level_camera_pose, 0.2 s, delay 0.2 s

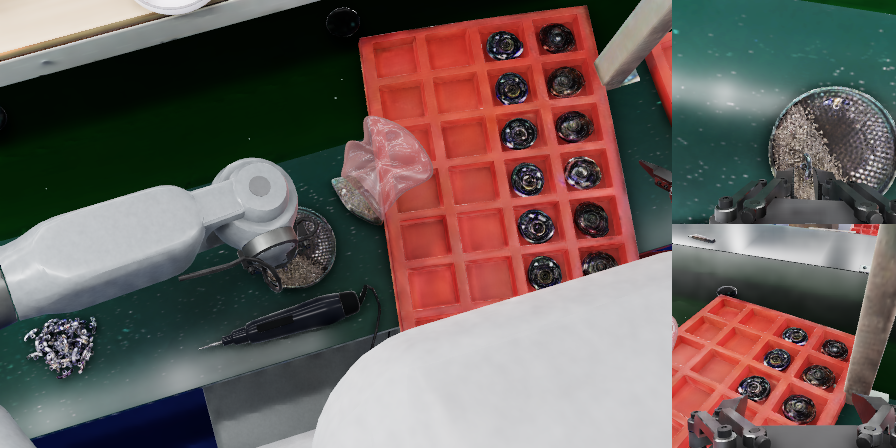R 416 890 317, -49 61 63, 79 0 61, 89. L -79 1046 197, 0 100 0, 90 0 44, 18. Camera 1084, 0 97 23, 100 0 0
R604723329451561563579500561089 L480762299500600500590500544018

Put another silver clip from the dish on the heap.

L481762299500600500590500544018
